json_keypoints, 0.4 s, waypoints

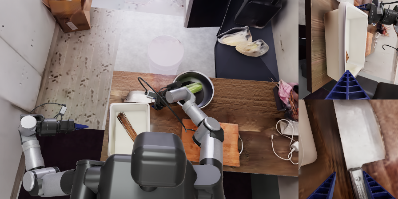R 471 -7 20, 12 53 -84, 98 -21 1, 50. L 260 346 185, 22 -84 -50, 9 -50 86, 0. Camera 24 0 1335, 33 1 -94, 5 -100 0
{"right": {"points": [456.7, -70.7, 120.8, 436.7, -0.2, 19.5, 505.2, -14.7, 20.0]}, "left": {"points": [233.4, 446.2, 245.3, 260.6, 340.8, 193.7, 258.8, 350.7, 176.5]}}

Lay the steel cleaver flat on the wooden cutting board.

{"right": {"points": [447.4, -74.3, 118.5, 428.4, -6.3, 17.0, 487.0, -15.7, 17.2]}, "left": {"points": [233.3, 446.1, 245.4, 260.6, 340.8, 193.8, 258.8, 350.7, 176.5]}}
